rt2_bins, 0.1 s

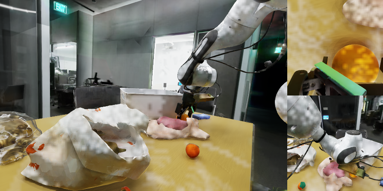R 507 -312 29, 17 -5 -98, 17 99 -2, 87. Camera 84 473 267, 69 -71 -13, -71 -70 7

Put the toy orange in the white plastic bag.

0 128 128 128 128 128 128 0
